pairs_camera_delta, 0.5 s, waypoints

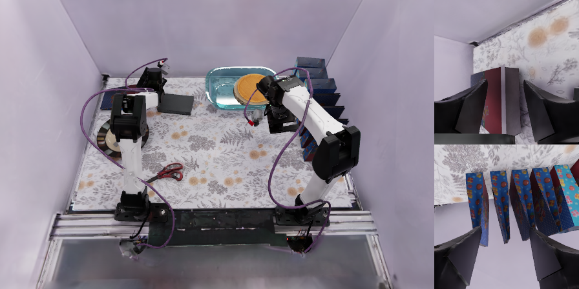R 287 -88 913, 32 31 90, -5 -94 34, 69. L -344 -285 1151, -40 -52 76, 72 35 61, 55. Camera 942, 1 -49 -87

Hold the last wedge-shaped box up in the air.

R: position x=+0 y=+0 z=+0 grip=+1 | L: position x=-9 y=-3 z=+1 rotation rx=+0.4 ry=-0.4 rz=-0.2 grip=-5
